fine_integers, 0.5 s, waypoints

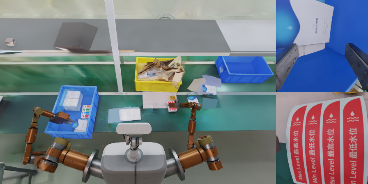R 550 -384 52, 45 29 -85, 12 -96 -27, 84. L 338 521 155, -3 -64 -77, -3 -77 64, 49. Camera -162 -3 1380, 55 -3 -84, -2 -100 2
55014,-38358,5162,-27666,-777,-6796,8374,33766,52143,15478,24468,-468,-214,4924

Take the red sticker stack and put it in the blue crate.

54830,-37773,2493,-30159,-1970,-7616,8388,33578,42206,23488,22122,-679,-277,4976
